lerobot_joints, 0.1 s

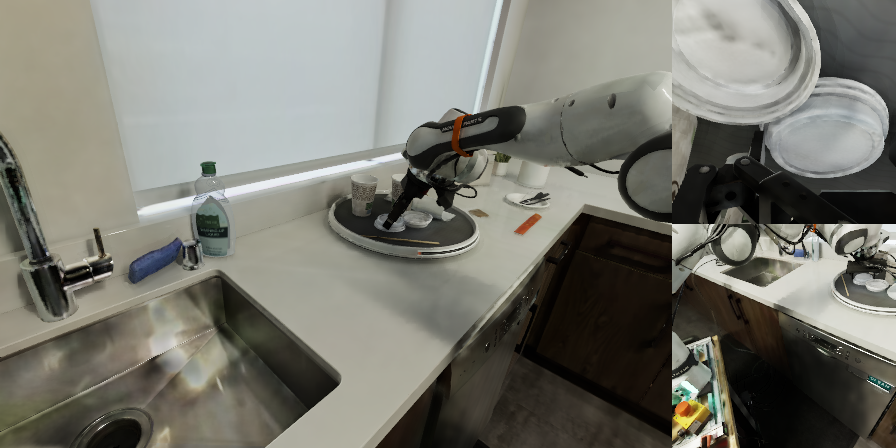R joints 5 58 -5 -55 25 133 -57, 870 76 36, 33 26 -91, -69 72 -5, 88. Camera 136 566 420, 83 -36 -42, -38 -92 5
{"j1.pos": 4.8, "j2.pos": 58.2, "j3.pos": -5.2, "j4.pos": -55.4, "j5.pos": 25.0, "j6.pos": 132.9, "j7.pos": -56.9, "grip.pos": 100}

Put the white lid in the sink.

{"j1.pos": 4.8, "j2.pos": 58.7, "j3.pos": -5.2, "j4.pos": -54.5, "j5.pos": 25.0, "j6.pos": 133.0, "j7.pos": -56.8, "grip.pos": 100}
